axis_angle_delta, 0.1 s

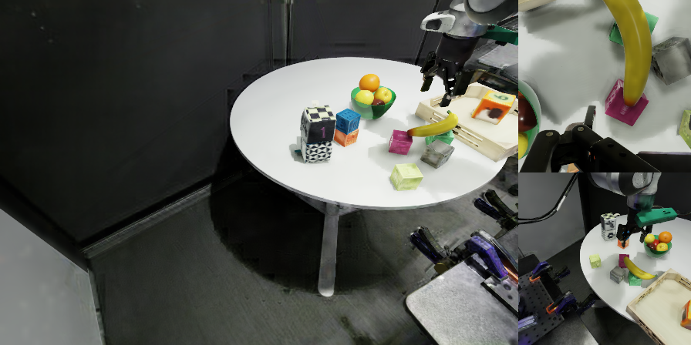R 531 -135 172, -2 0 -100, -94 35 2, 88. Camera 156 550 564, 66 -25 -71, -43 -90 -8

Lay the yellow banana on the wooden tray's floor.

position: -1.4 -2.7 0.2; rotation: 0.00 -0.07 1.00 10.4; gripper: 8.9
